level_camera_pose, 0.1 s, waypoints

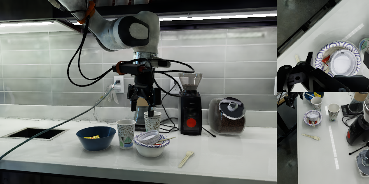R 11 140 603, -7 100 2, -66 -6 75, 88. Camera 324, 0 10 100, 100 0 0
R503535401493600502434494575088

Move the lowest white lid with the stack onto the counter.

R513542415500600503426498567088
